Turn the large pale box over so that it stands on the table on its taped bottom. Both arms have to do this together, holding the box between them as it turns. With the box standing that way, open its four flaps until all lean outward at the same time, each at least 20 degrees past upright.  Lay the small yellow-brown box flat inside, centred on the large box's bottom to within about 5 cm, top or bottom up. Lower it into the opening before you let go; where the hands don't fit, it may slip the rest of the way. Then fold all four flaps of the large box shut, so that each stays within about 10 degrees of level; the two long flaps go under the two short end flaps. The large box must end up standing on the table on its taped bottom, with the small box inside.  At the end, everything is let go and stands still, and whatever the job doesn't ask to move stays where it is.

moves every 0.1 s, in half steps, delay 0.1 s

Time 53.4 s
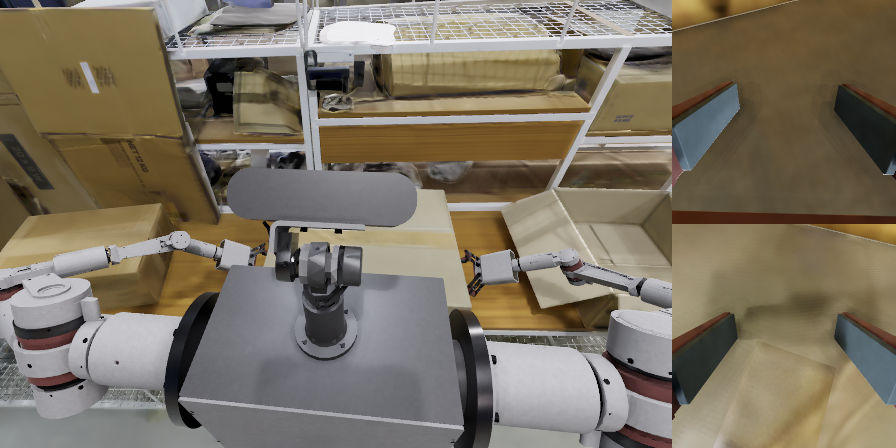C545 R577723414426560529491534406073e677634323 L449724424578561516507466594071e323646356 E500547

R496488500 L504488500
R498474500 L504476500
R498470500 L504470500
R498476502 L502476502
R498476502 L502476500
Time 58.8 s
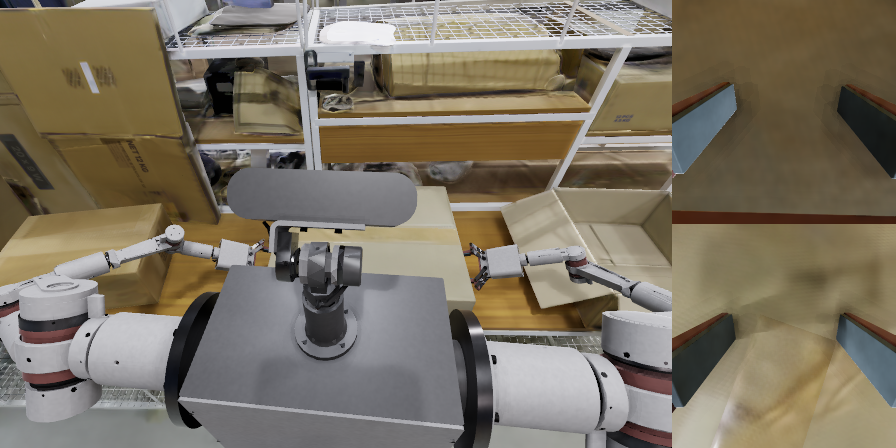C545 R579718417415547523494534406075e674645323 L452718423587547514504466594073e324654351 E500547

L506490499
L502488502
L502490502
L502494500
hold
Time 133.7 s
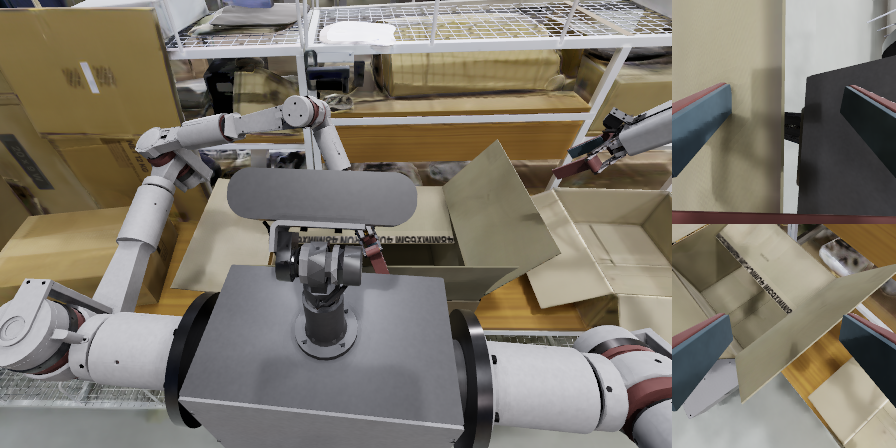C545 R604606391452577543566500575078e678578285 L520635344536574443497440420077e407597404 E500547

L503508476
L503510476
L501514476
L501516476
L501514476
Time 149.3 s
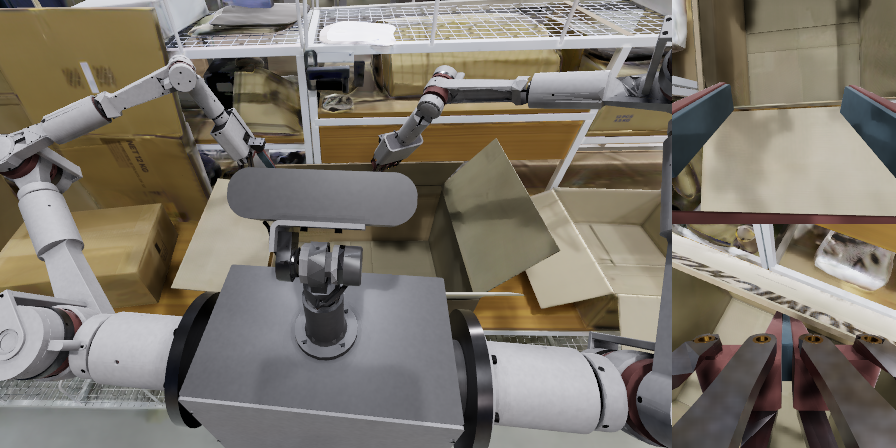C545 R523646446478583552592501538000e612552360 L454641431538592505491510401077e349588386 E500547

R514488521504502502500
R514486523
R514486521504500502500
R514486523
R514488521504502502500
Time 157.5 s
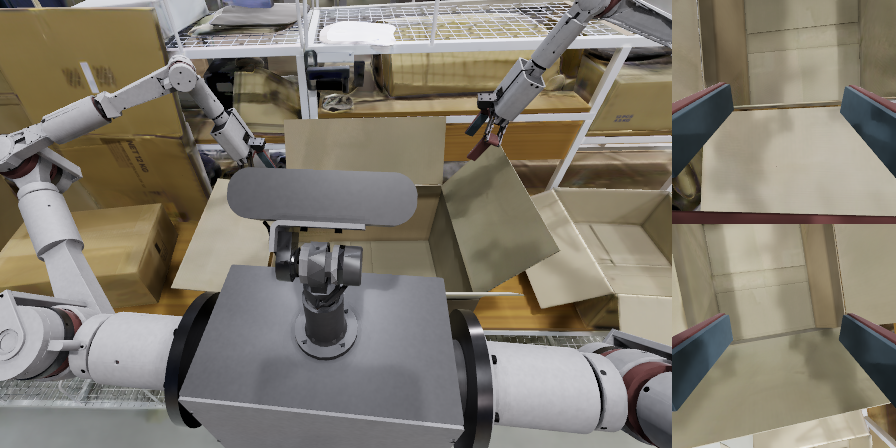C545 R571615422466592516517489598078e647554338 L454641431538592505491510401077e349588386 E500547

R505494487500492502500e505502493
R502498496e500500500
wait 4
B501505501
B501510502
B501515503
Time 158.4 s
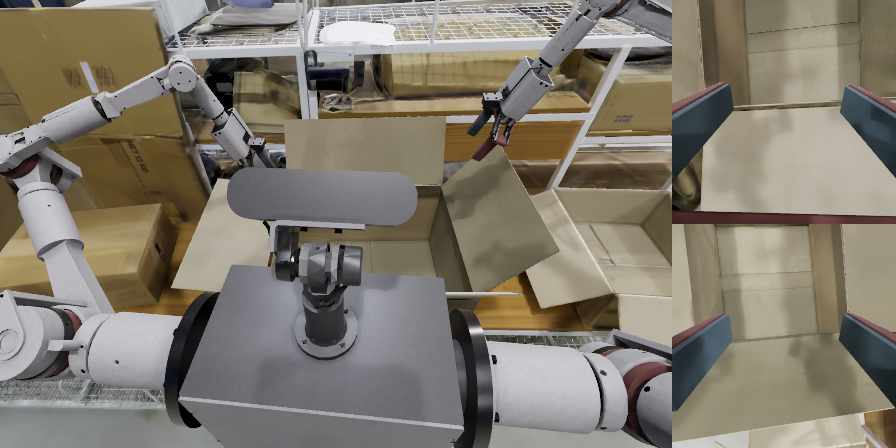C545 R571614419463592514512489599078e648555337 L453641431538592505491510401077e348588386 E500547

B502518503
B502519504
B503520504
B503520505
B503520505
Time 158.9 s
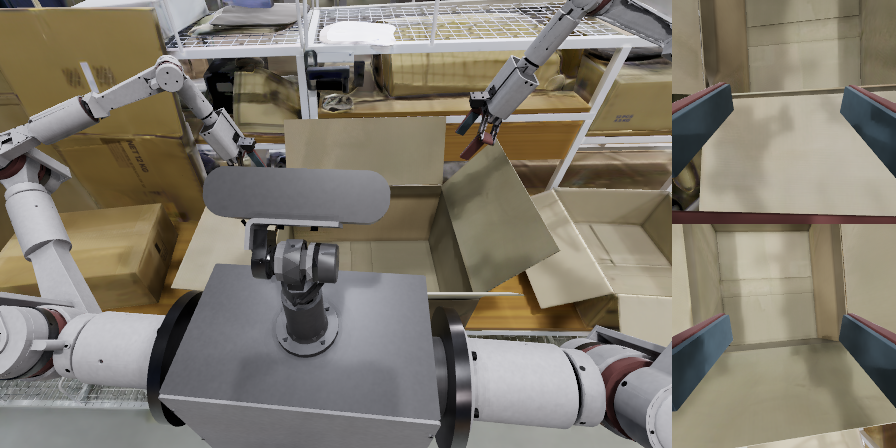C545 R565613421463592514511489599078e643555339 L447641431538592506492510401077e342588386 E500547

B503520505
B503519504
B502519504
B502519504
B502519505
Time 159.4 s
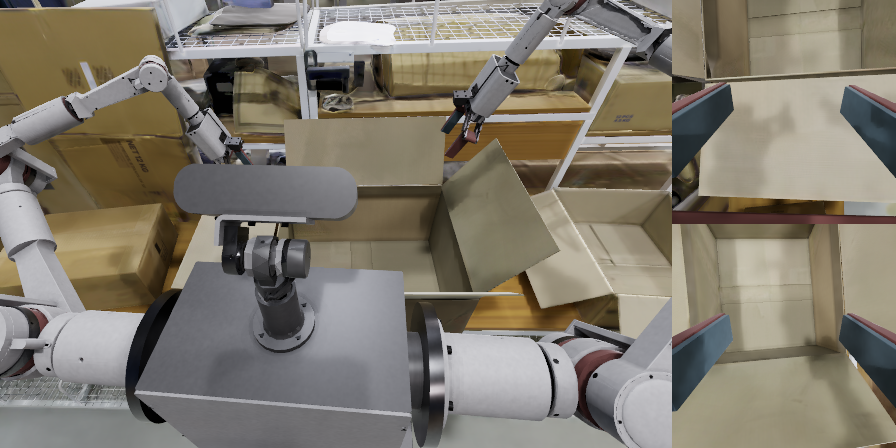C545 R557613423463592514510489599078e636555342 L439641432538592506493510401077e335588385 E500547

B503520505
B503520505
B503520505
B503520504
B503519504
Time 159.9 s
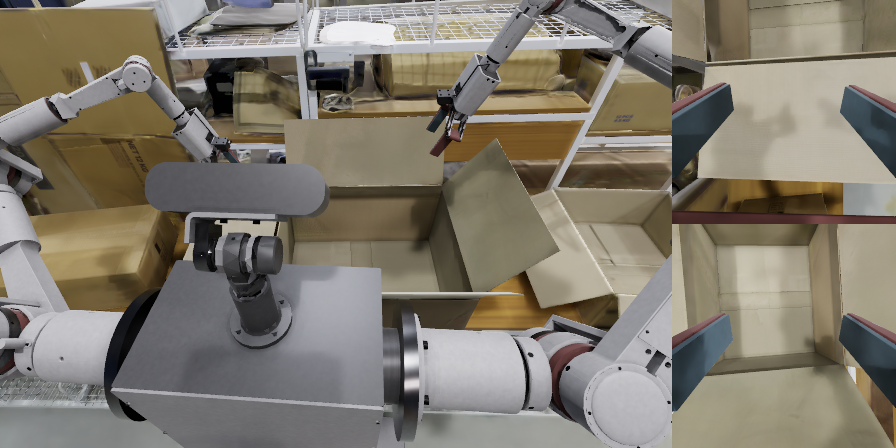C545 R549613425463592513509489599078e629555344 L431641433538592507494510401077e328588385 E500547

B503519504
B502519504
B502519505
B502520505
B503520504
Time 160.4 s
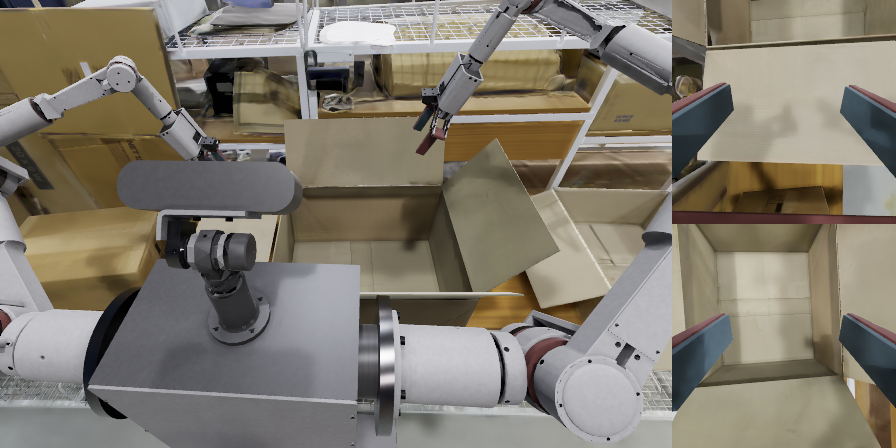C545 R542613426463592513508489599078e622555347 L423641433538592507495510401077e320588385 E500547

B503520504
B503520504
B503519505
B503519505
B503519505
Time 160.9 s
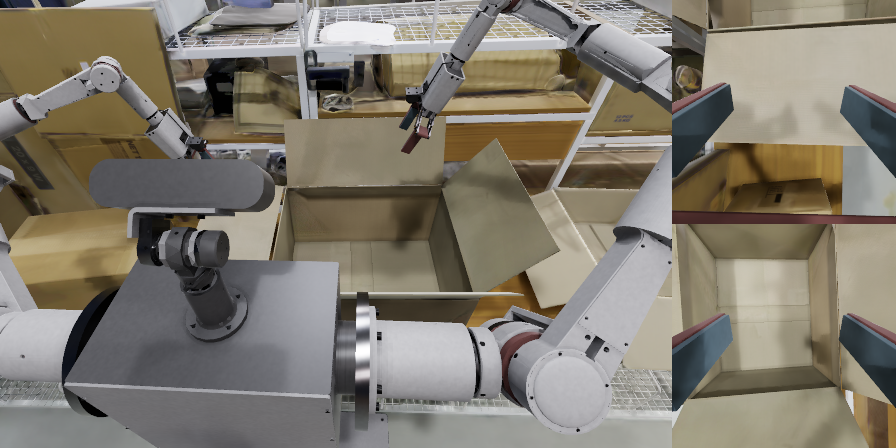C545 R534613428463592512507489599078e615555350 L416641434538592507496510401077e313588384 E500547

B503519505
B502520504
B502520504
B502520504
B503520504
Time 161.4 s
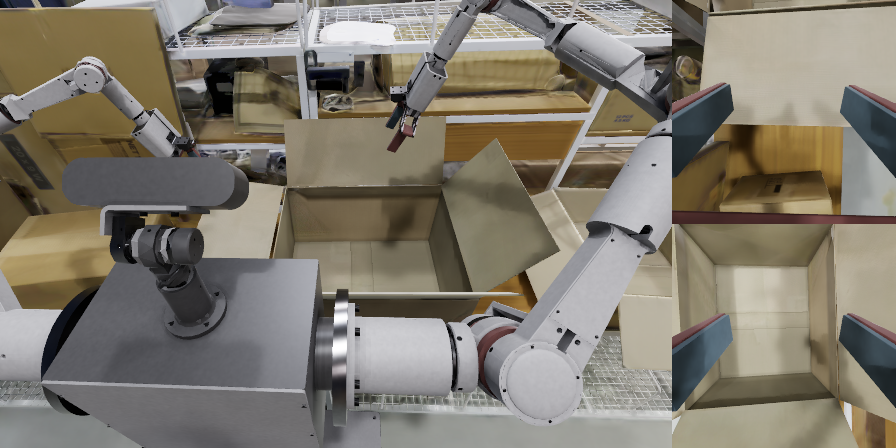C545 R526613430462592512506489599078e608555352 L408641434538592508497510401077e306588383 E500547

B503519505
B503519505
B503519505
B503519504
B503520504
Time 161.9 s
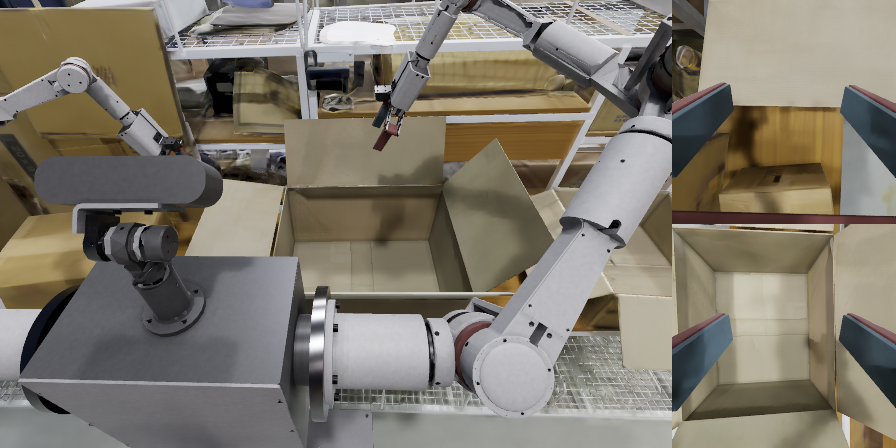C545 R518613432462592512505489599078e601555355 L400641435538592508498510401077e298588383 E500547

B503520504
B502520505
B502520505
B502519504
B503519505
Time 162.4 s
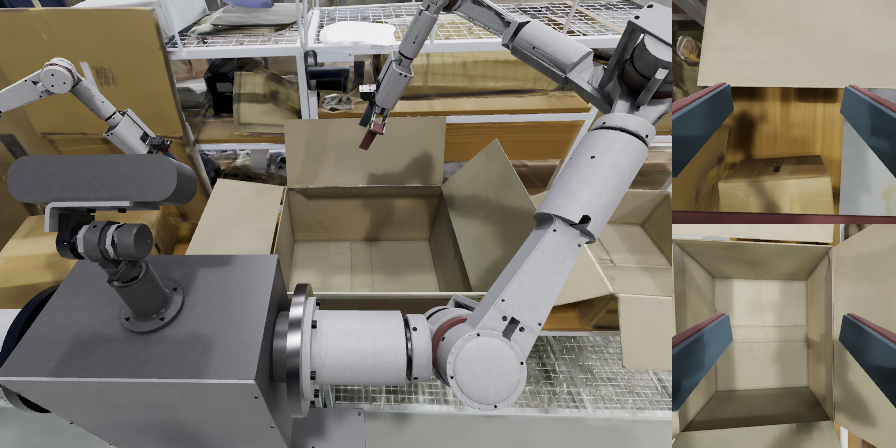C545 R510613433462592511504489599078e594555357 L392641435538592509499510400077e291588382 E500547

B503519505
B503519504
B503519504
B503520504
B503520505
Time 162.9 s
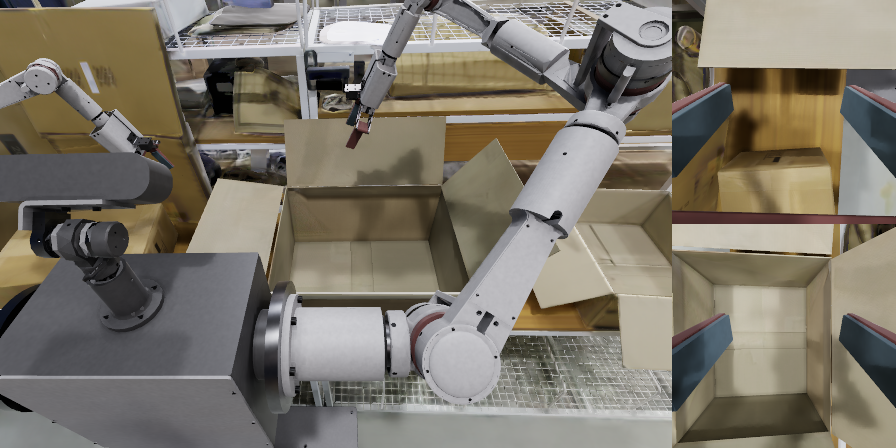C545 R503613434462592511503489599078e587555359 L384641435538592509500510400077e284588381 E500547

B503520505
B503520504
B503519504
B502519504
B502519504
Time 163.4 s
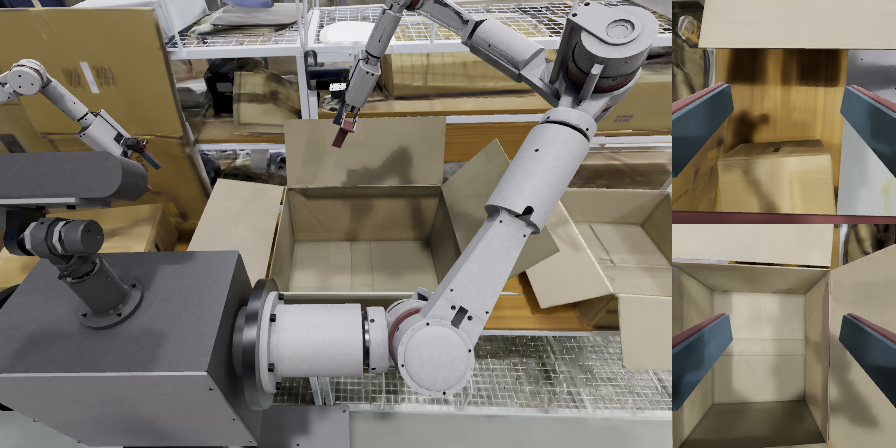C545 R495613436462592511502489599078e580555362 L376641435538592509501510400077e277588380 E500547

B502519505
B503520505
B503520505
B503520505
B503520504
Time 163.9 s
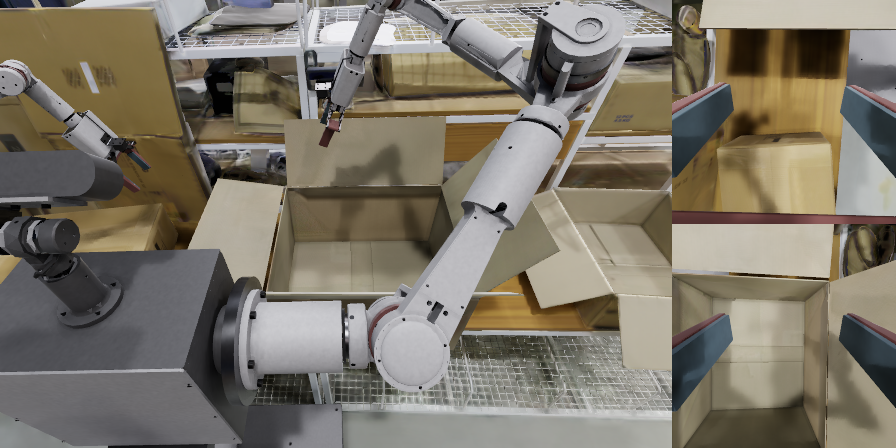C545 R487613437462592510500489599078e573555364 L369641435537592510502510400077e269588379 E500547

B503519504
B503519504
B503519504
B503519505
B502519505
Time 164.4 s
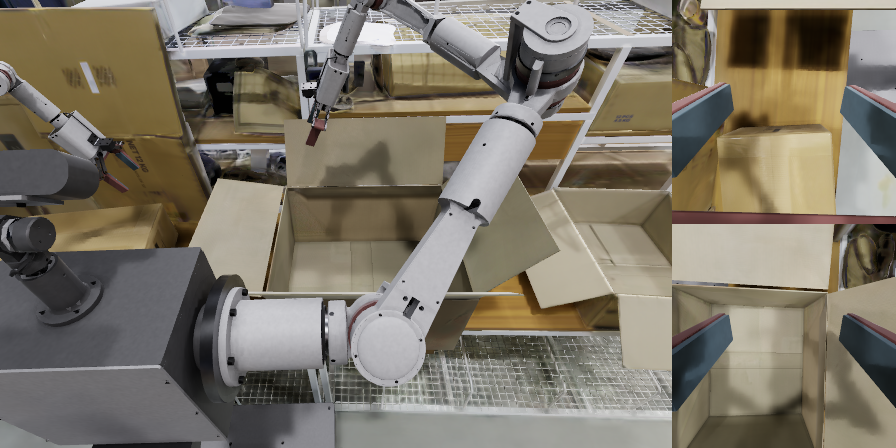C545 R479613438462592510500489599078e566555366 L361641435537592510503510401077e262588378 E500547

B502520505
B502520505
B503520504
B503520504
B503519504
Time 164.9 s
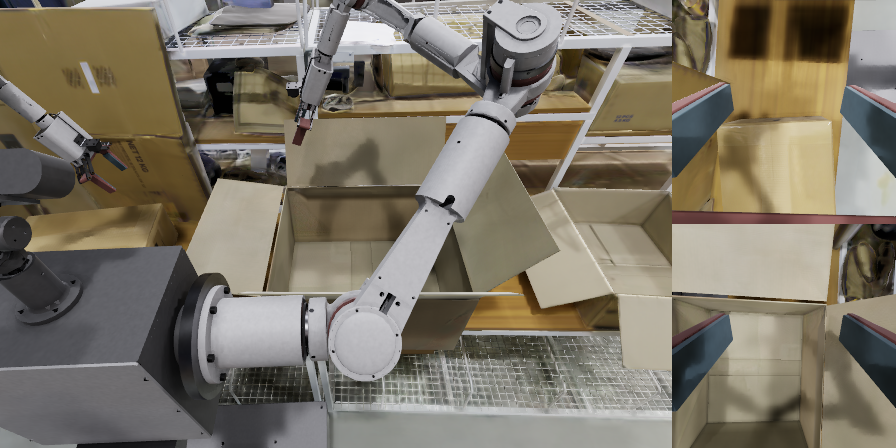C545 R471613440462592509498489599078e559555368 L353641435537592511504510401077e255588377 E500547

B503519504
B502519505
B502519505
B502519504
B503520504
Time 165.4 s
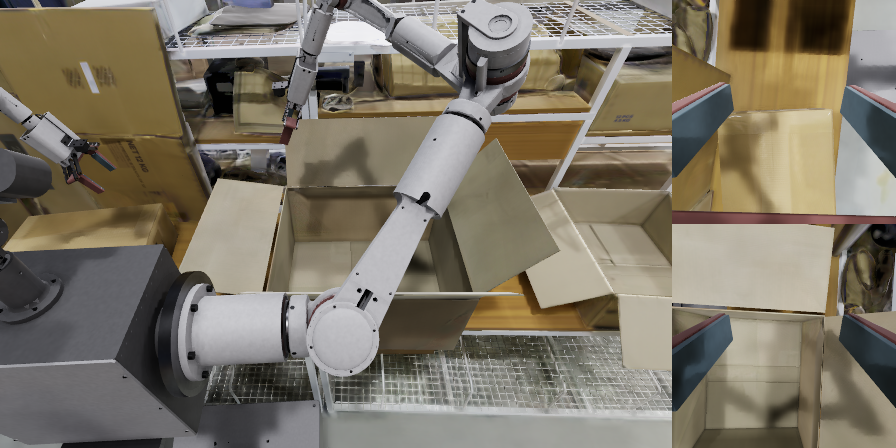C545 R464613441461592509497489599078e552555370 L345641435537592511505510401077e248588376 E500547

B503520505
B503520505
B503520505
B502519504
B502519504
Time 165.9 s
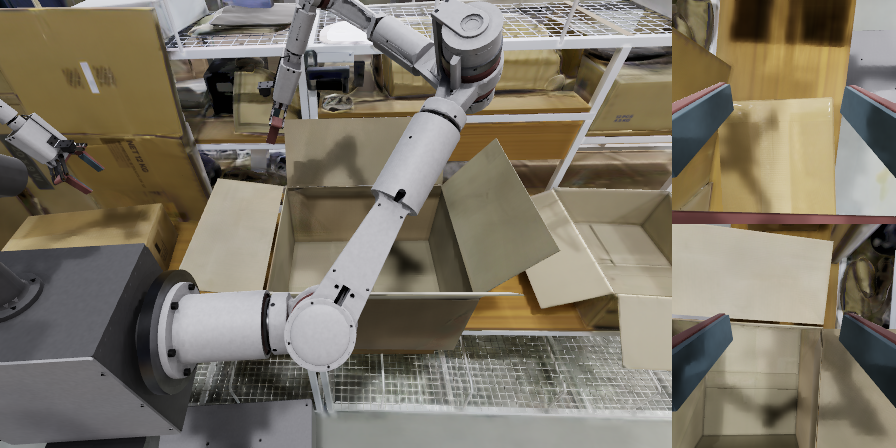C545 R456613442461592509496489599078e544555372 L337641435537592511506510401077e240588375 E500547

B502519504
B502519504
B502520505
B502520505
B502520505
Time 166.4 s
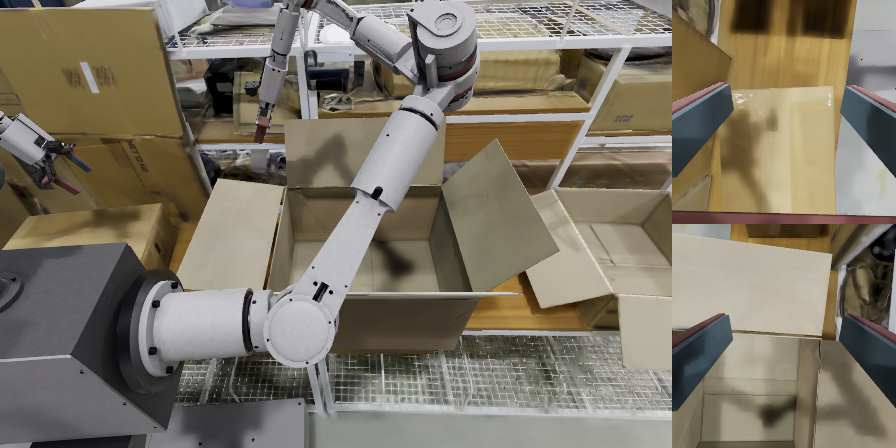C545 R448613443461592508495489599078e537555374 L330641435537592512507510401077e233588373 E500547

B502520504
B502519504
B502519504
B502519504
B502519505
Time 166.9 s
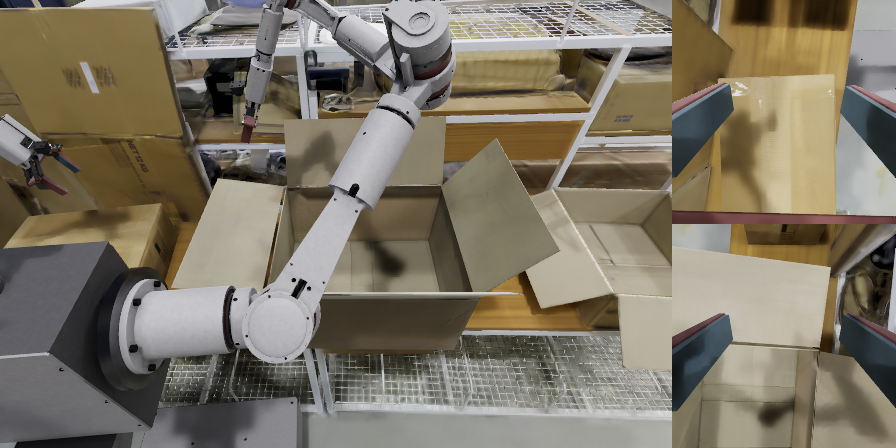C545 R440613443461592508494489599078e530555376 L322641434537592512508510401077e226588372 E500547

B502520505
B502520505
B501520505
B501520504
B501519504
